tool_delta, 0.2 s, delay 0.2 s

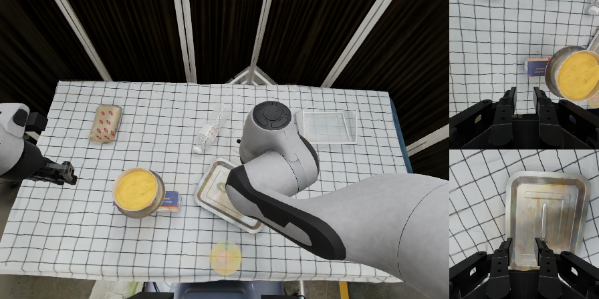R 101 707 226, 1 100 0, -42 0 -91, 30. L -342 554 154, 14 99 0, 99 -14 -1, 24. Camera 843, 4 92 39, 100 -4 0

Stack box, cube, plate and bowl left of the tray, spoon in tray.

done
